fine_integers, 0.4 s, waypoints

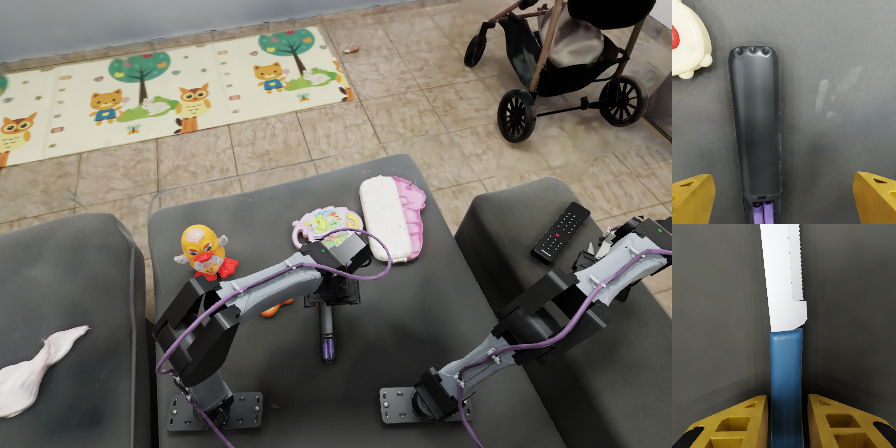R 203 -575 174, 12 -12 -98, -60 -80 3, 17. L 228 -31 90, 15 -8 -98, 3 -100 9, 71. Camera -109 -17 935, 54 -3 -84, -3 -100 1
20271,-57527,17365,28988,-9600,2366,1709,22825,-3086,8992,30477,523,2332,7112

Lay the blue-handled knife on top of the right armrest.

20352,-56911,18112,28970,-9474,2965,0,22053,-1218,6783,31543,616,2103,7044
